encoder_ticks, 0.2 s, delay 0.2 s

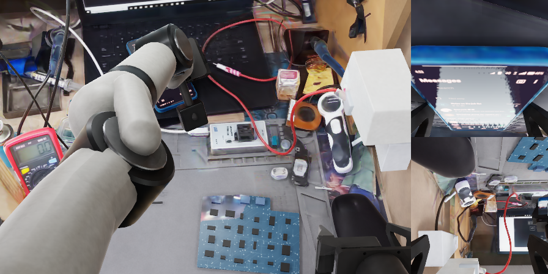R joints -61 88 -126 -138 -126 28 -50, 254 -182 127, 79 -1 -61, 3 100 2, 89. L joints -63 -16 -111 -12 -27 -17 -33, 608 64 26, 45 17 -87, -36 93 0, 79. Camera 16 38 821, 50 -4 -87, -8 -100 0
1350,3049,620,479,611,2361,1482,89,1333,1861,783,1917,1741,1853,1675,79

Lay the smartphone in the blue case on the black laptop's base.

1350,3049,620,479,611,2361,1482,89,1332,1862,784,1915,1741,1854,1676,90
